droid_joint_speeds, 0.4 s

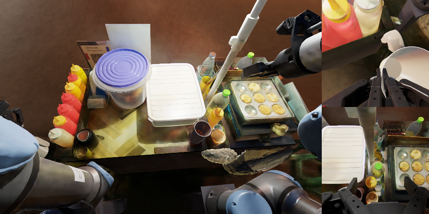R joints -71 -55 -112 -76 81 14, 379 -356 413, 48 0 -88, 2 -100 1, 88. L joints -37 -91 -110 -88 89 163, 339 522 168, -18 -27 -95, -93 35 7, 6. Camera 77 -6 758, 50 -7 -86, -8 -100 4

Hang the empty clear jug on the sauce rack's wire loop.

[0.00, 0.00, 0.00, 0.00, 0.00, 0.00, 0.00, -0.06, 0.04, -0.10, 0.08, 0.00, -0.07, 1.00]
